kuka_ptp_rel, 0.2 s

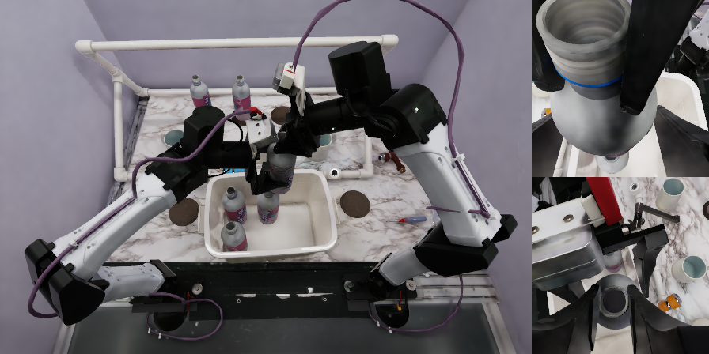R joints 40 89 120 -66 -33 -21, 226 -8 405, 16 87 -47, 98 -18 -1, 26. L joints -41 73 69 -12 42 10, 222 -17 320, 12 -97 -22, -99 -12 1, 86. Camera -112 25 855, 49 -1 -87, -2 -100 0

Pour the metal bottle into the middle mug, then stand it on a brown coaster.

R: PTP_REL {A1 0.00, A2 -0.05, A3 0.00, A4 0.00, A5 0.00, A6 -0.01}
R: GRIP(19.0)
L: PTP_REL {A1 0.07, A2 -0.07, A3 -0.03, A4 -0.05, A5 0.07, A6 0.03}
L: GRIP(83.7)
